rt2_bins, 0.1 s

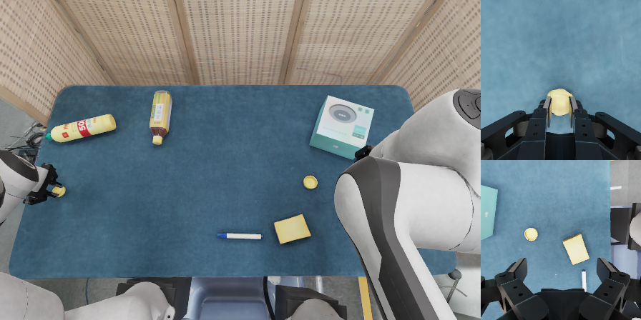R 322 -254 311, -2 1 -100, -100 2 2, 85. L 316 607 37, 0 0 -100, -99 12 0, 20. Camera 162 -13 867, 35 3 -93, 9 -100 1

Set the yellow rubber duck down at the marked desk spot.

0 128 128 128 128 128 128 0 128 128 142 128 128 128 255
